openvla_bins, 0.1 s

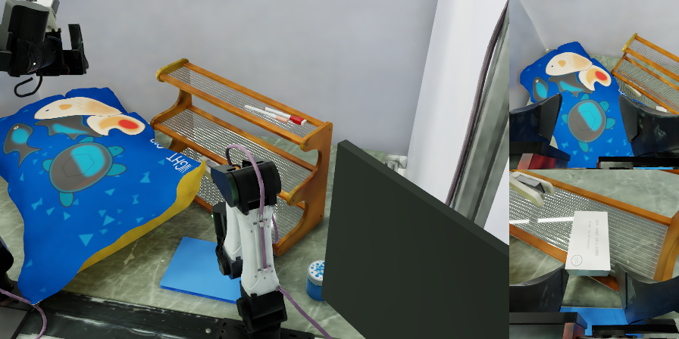R -16 139 1432, 22 -38 90, 97 12 -19, 71. L -410 -231 1234, 10 -34 94, 99 1 -10, 87. Camera 1030, 0 -79 -61

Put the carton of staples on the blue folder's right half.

128 128 128 128 128 128 208 128 128 128 128 128 128 255
